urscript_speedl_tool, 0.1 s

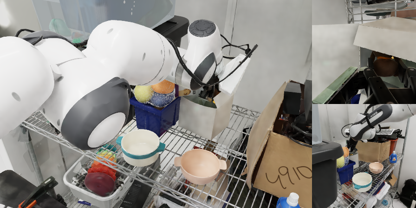R 205 529 869, 26 85 46, -51 52 -68, 39. Camera 672, 0 55 83, 100 0 0

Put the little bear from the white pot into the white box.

speedl(in_tool([0.009, 0.016, 0.022, -0.01, 0.07, 0.07]), a=5)
rq_move(253)
